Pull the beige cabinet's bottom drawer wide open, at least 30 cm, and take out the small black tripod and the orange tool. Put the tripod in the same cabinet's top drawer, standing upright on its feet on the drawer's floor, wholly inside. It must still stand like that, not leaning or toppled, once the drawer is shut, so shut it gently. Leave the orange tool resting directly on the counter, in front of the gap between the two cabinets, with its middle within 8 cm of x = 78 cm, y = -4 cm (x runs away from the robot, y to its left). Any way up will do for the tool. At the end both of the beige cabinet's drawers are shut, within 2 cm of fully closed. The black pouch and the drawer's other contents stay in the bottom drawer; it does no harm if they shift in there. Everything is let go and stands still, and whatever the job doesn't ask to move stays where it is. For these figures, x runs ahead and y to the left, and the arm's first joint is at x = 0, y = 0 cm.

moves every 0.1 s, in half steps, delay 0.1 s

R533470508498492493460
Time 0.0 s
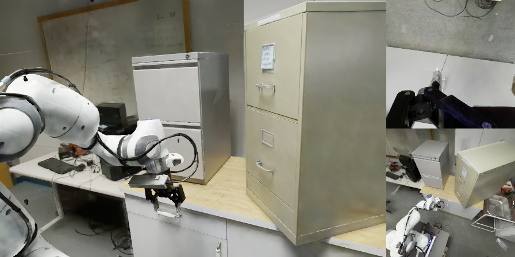C514 R469630452511599499409510540083e406520357

R567442515498486484460
R608420524497476475460
R635412528494472472460
R649418529492468469465
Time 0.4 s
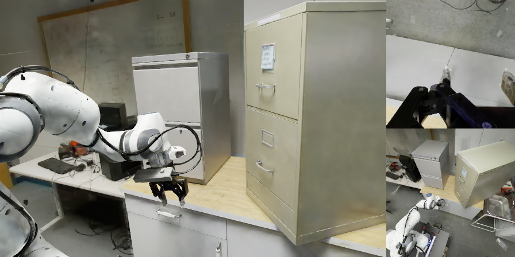C514 R477622455519598501408517534059e407520357

R655426531491468469474
R658432535489466468482
R658434539489466466491
R660434542491466467500
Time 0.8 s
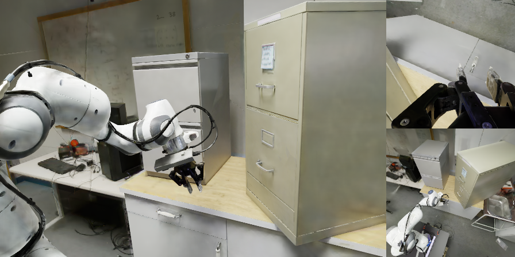C514 R498611459534594502408533519028e410520361

R661434544491464467500
R661432544492464465500
R663432545492464465500
R661432544492466465500
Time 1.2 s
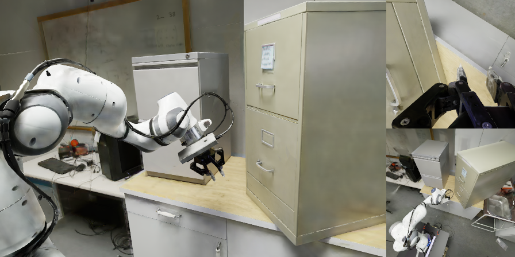C514 R519601464549587507413549503028e416520367

R663432545492466465500
R661442544492470469500
R661450544492472471500
R619468535493480480500
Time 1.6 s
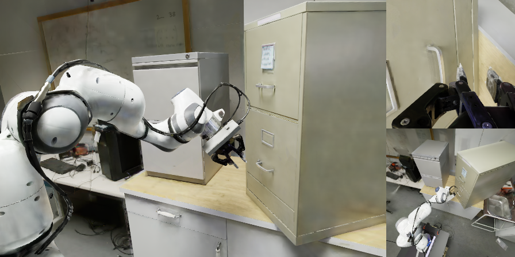C514 R541592469560579513422562490028e424522374

R578480526494488487500
R540488518497492492500
R521486512498494493500
R514486508498496495500
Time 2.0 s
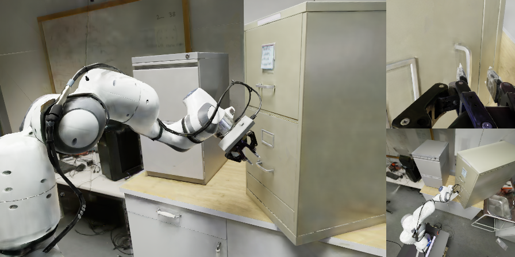C514 R552590472563576515426565485028e430524379

R513486505498496495500
R512490502
R508496501
R506500500
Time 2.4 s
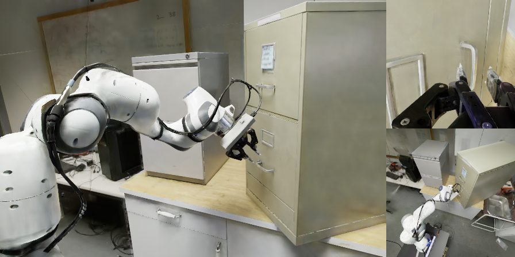C514 R553589473565575516427567483028e430524379

R504502500
hold
hold
hold
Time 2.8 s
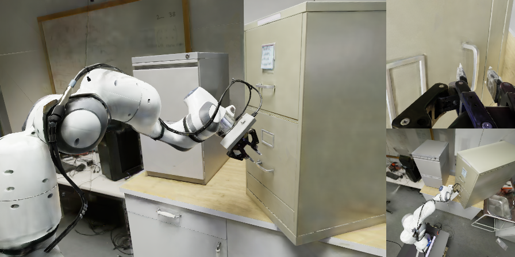C514 R553589473565574516428567482028e431525380

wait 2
R505520510
R509542521
R517558528
R522564532
R529556526
R533546519
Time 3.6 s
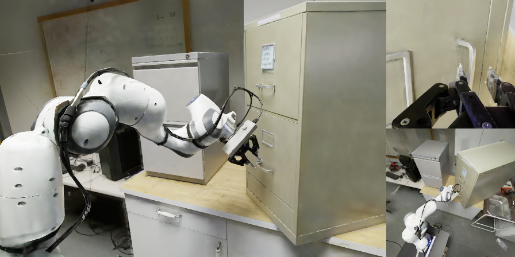C514 R555597476564575516428566480028e434526383

R537536514504506500500
R538532512504506500500
R526522510504506500500
R516512508503504499500
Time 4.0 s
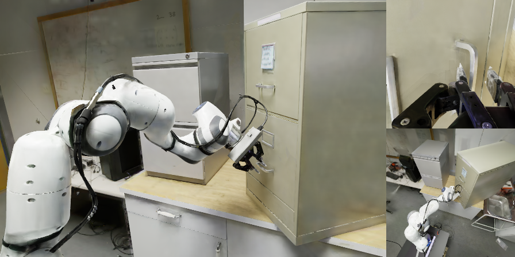C514 R560603478564575516428566480028e438529386

R509502505
R503496503504504500500
R501496503504504500500
R499498502504504500500
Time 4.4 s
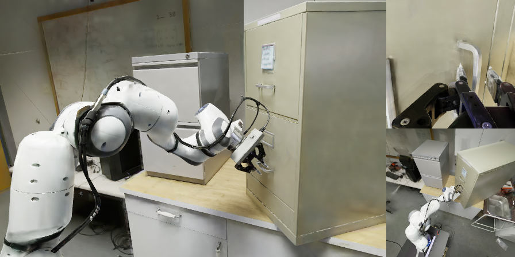C514 R561604479565575516428567480028e440530388

hold
hold
hold
hold
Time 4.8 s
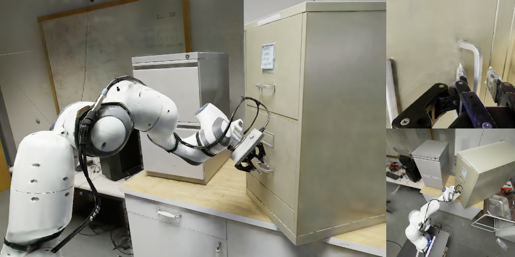C514 R562604479565574516428567482028e440530388

R498502499500502500472
R498502499500500500472
R498502499500500500475
R498502499500500500484
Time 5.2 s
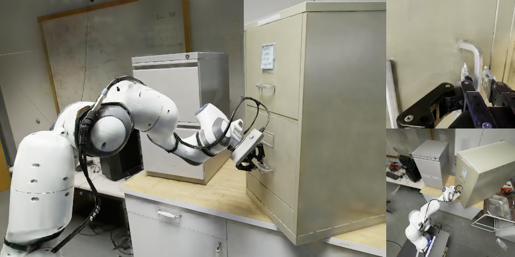C514 R562604479565574516428567483014e440530388

R475500493500500500489
R451500488500500500489
R406500477500500500489
R359500465
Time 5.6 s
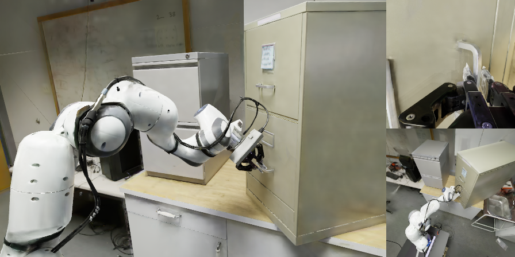C514 R561604479566573516429568483012e439529387

R317500453
R285500446499500508490
R268500441499500508490
R259500440499500508490
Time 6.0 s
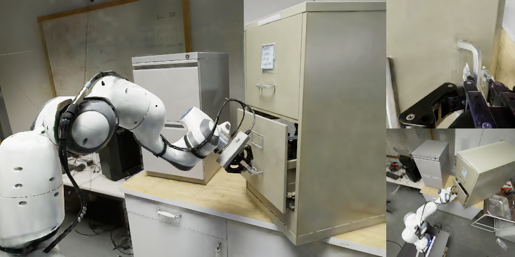C514 R548604475568572516430569483012e431525381

R259500440499500508490
R264500440500498506490
R268500441
R273498443
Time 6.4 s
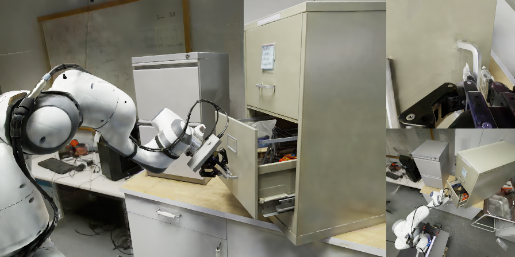C514 R523604469566574515428568483012e417521368

R278498443
R281498444
R283498445
R285498446
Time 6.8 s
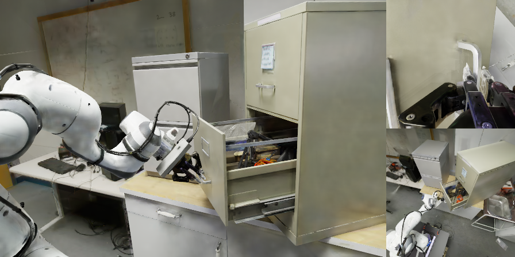C514 R498604463566574515429568483012e405521354

R308498452
R334498458
R357498465
R375498467
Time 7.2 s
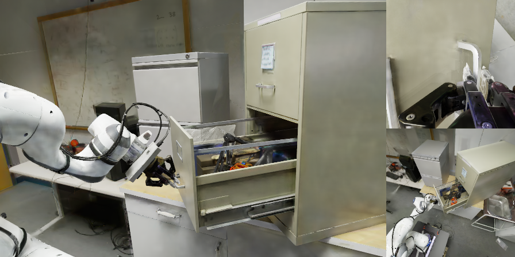C514 R476604458566574514429568482012e396524340

R407496475
R432496483
R451496488
R463496490
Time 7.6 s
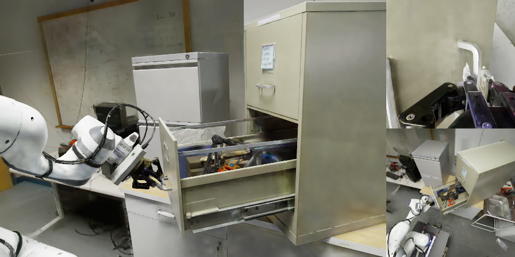C514 R467604455566573515429568482012e393526334

R467496492
R467496492
R468496490
R467496492
R467496492
R467496492
R467496492
R467496492
R467496492
R467496492
R475488493501500503540
R482478495501500503540
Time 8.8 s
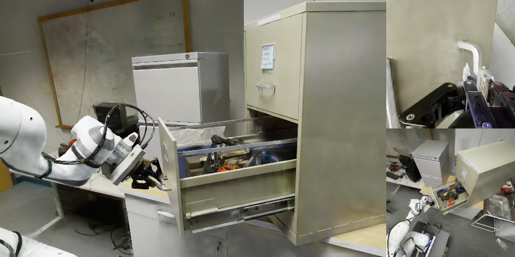C514 R466604455566573516429568482012e393527334

R471464493503502503540
R462454488500502504539
R456440481500508506531
R451428477502510507523
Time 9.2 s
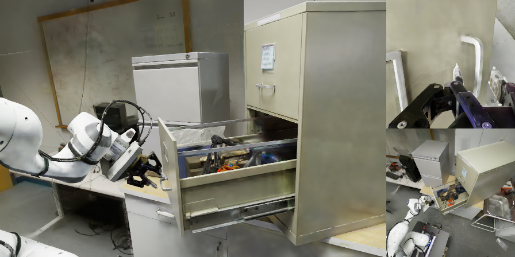C514 R464599456566573518428568485041e393528331

R451408477507518509515
R453394478510524512507
R457380479515532516500
R460372482519538518500
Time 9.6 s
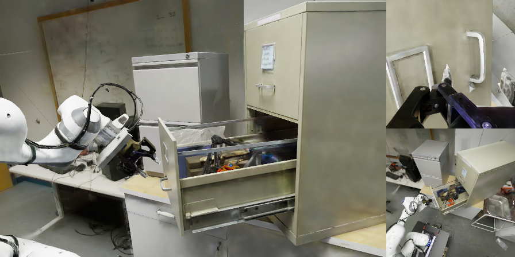C514 R459585455565574516425566496060e391530327

R465372486522540521500
R472376489522542521500
R483382494521544523500
R490386498521544523500
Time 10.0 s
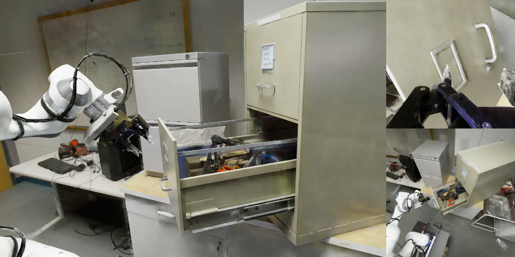C514 R456565453563577515422559521060e390531327

R505392508521544523500
R518396515522544526500
R544406525522544526500
R566414534522542528500
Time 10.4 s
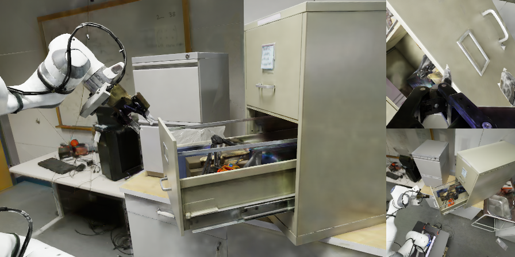C514 R459546453560579514426548547060e389528333

R586440537522542528500
R598466540521540529500
R601496539521540529500
R599516538521540529500
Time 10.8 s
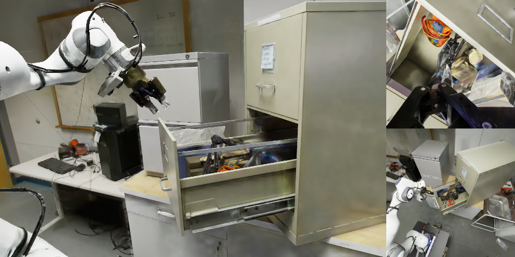C514 R475536456556582512435533569060e393524344

R595534538523540528500
R594544540524540526500
R595556538526540527500
R597564537526540527500
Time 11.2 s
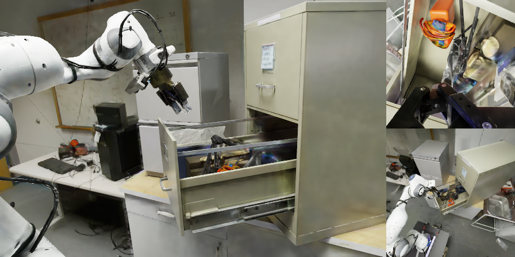C514 R492541459550586510451518585060e401521354

R591572537523536524500
R585578537522530521500
R550556532515518516500
R519532524510508512500
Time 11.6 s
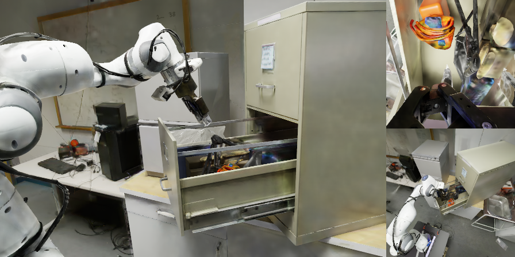C514 R509552462544589511468505595060e408520362

R494508517505502508500
R480496514503498508500
R479494511503496508500
R477498510503496508500
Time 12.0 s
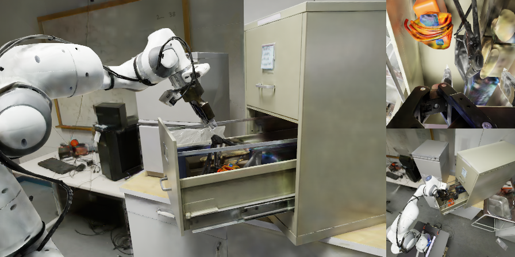C514 R512554464543589511472502596060e410520364

R480500507502496507500
R485502501499496504500
R491502496
R496502494
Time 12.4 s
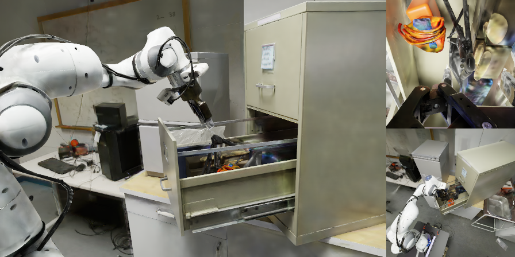C514 R510554466541590513471499596060e410520364

R500500494
R502500494
R501498496
hold
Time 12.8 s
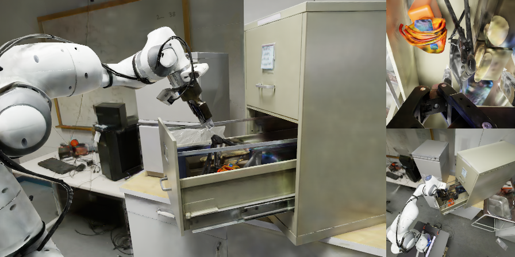C514 R510554465541591513470500595060e410520364

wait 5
R515528506
R528556511
R537574514
R542584518
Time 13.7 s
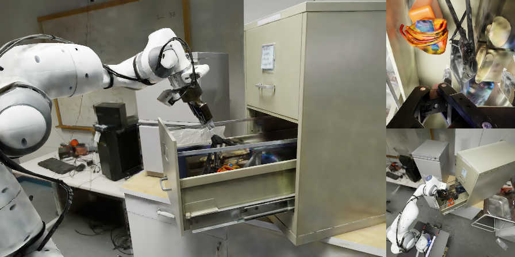C514 R511557465540591512470500595060e410520364

R540580518
R537572516
R526548510
R519528507
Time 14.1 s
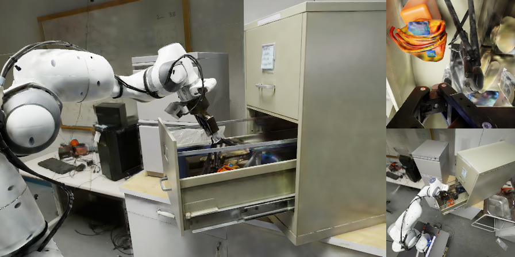C514 R515567467539591512470501595060e413520367

R513512505
R509506504
R509506504
R509506504
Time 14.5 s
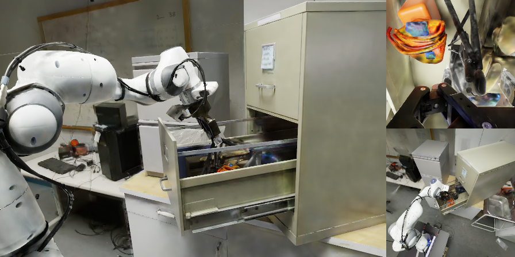C514 R516569467539591512470500595060e414520367

R507506503
R504506501
hold
hold
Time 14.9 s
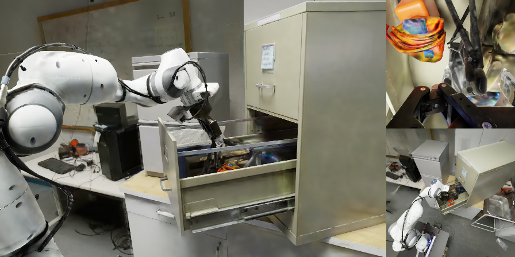C514 R517570468540591513470499595060e414520367

hold
hold
hold
hold
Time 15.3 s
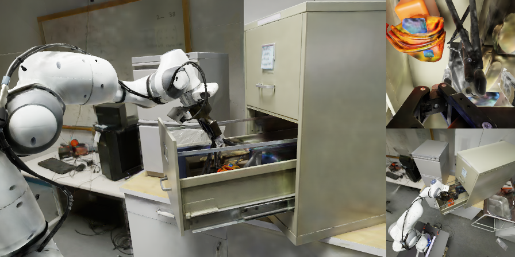C514 R517570468541590513469500595060e414520367

hold
R499498497500502500460
R499498497500502500460
R499500497500502500460
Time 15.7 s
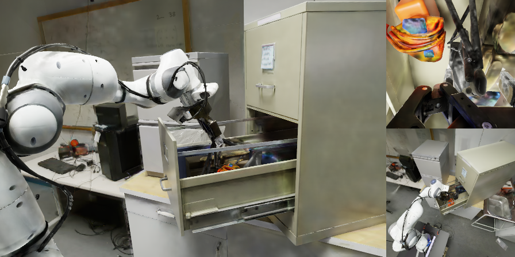C514 R517570468541590513470500595053e414520367

R498500499499500502460
R498500499499500502460
R498502499499500502467
R498472499499500502467
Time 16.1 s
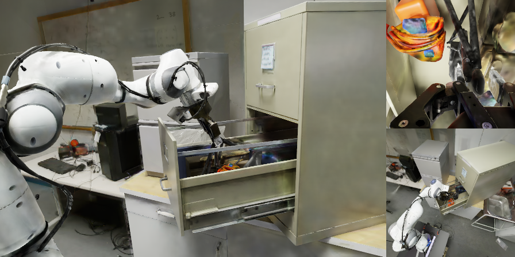C514 R517570468541590513470500595033e414520367

R498442499499500502467
R496400500502498501490
R494366504
R490342509504494500490
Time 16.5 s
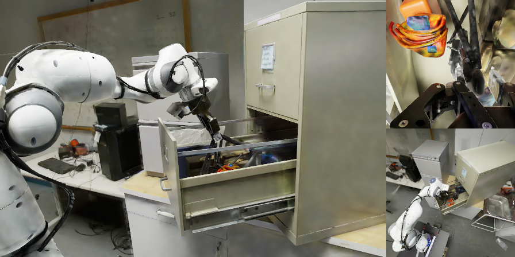C514 R517564467541590512472500596033e414520367

R487332512506492500490
R482332519509488499490
R478334524511486500490
R473338531513484501490
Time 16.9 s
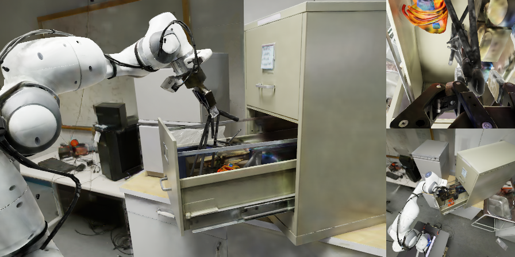C514 R514540466544588515471498596033e413520367

R471342536515482501490
R467344541518480498490
R466346545520478497490
R459346546523476496490
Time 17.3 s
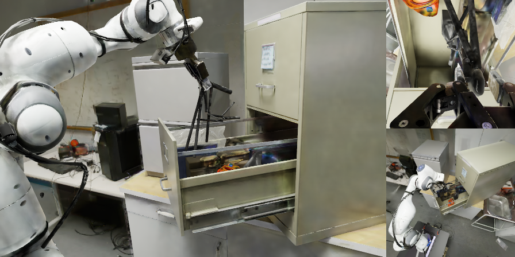C514 R509517467546585524467492594033e415520369

R452346546525476497490
R441352548526472495490
R433356552526470495490
R415374560523464496490
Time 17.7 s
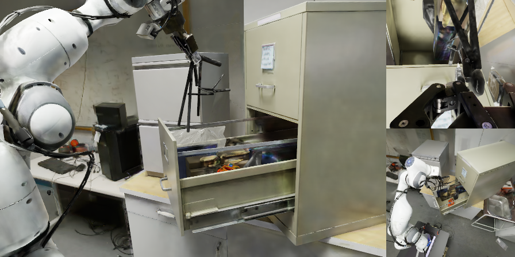C514 R501495470548579538459482589033e417521372

R400388567523460496490
R384422574515454499490
R370452577510450502490
R366490577501446503490
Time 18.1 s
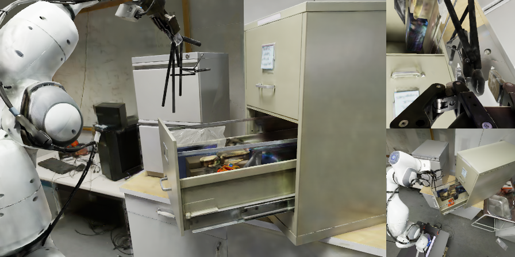C514 R485480476542574552445474580033e417521375

R366518575497446503490
R368546570490448505490
R371566564487450506490
R375582559483450504490
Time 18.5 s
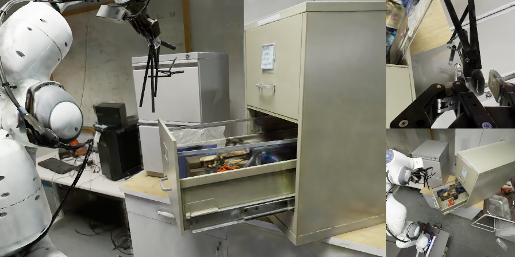C514 R464482487527576559429474566033e416521376

R378590556483452504490
R385594559484452502490
R392596564487452501490
R402600572489450500490
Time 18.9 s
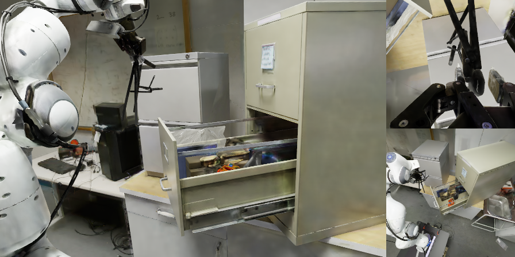C514 R446496496513583555417479551033e413521375

R411602577492450499490
R419604583494450498490
R426604587496450499490
R434606595498450499490
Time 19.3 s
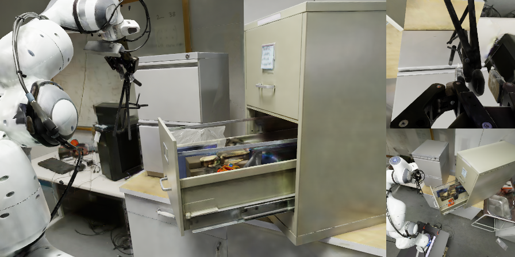C514 R433513506502587550407483533033e412521376

R441608599499450497490
R447608604501452498490
R452606608501452496490
R458604610503452497490
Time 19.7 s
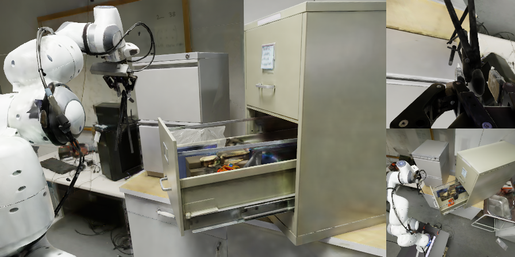C514 R424531519494589545402487513033e413522381

R464604612504452495490
R472602613504452495490
R477602616505454493490
R484602616507456492490
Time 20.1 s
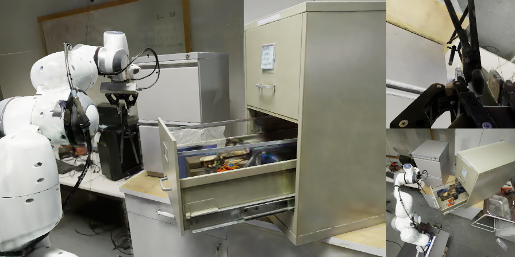C514 R418550533487590542401490492033e416526391

R486598621507456492490
R486598621507456492490
R488598622508456495490
R490600620508458495490
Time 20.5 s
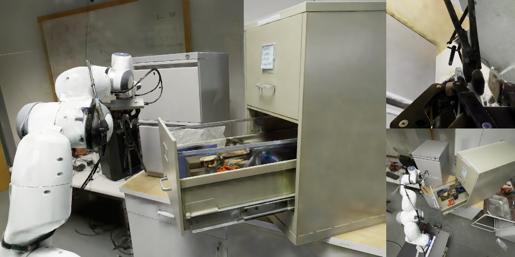C514 R415569547484591538404494472033e420532404

R491602619508460495490
R494600611508464497490
R495596603509468499490
R499586585509474499490
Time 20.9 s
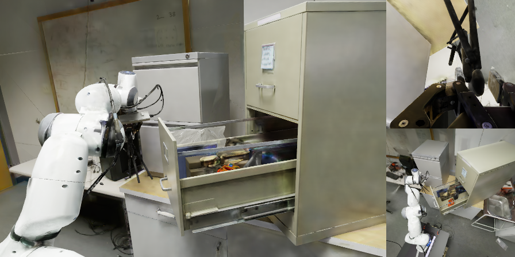C514 R412588559481592534411498455033e422543417

R503576570510480502490
R507540550510488502490
R508510535507492503490
R510486525507494503490
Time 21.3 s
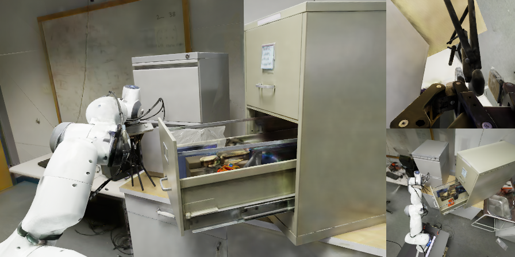C514 R411602566479592533415499448033e423551425

R509474521507496503490
R508478518507496503490
R509482516506496502490
R508490514504496501490
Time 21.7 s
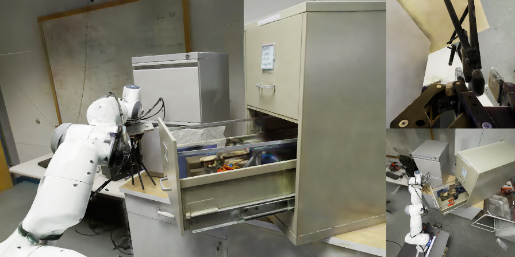C514 R411601568478591534415500447033e423552426

R507496509
R505500504
R504502500
hold
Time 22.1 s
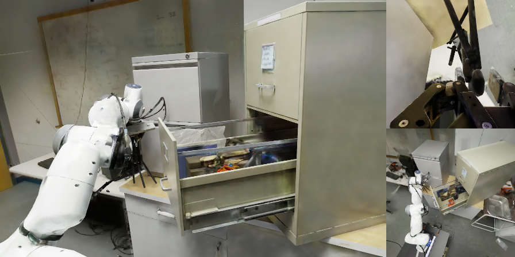C514 R412600570477591536416500446033e423553427

hold
R497498497
R497498497
hold
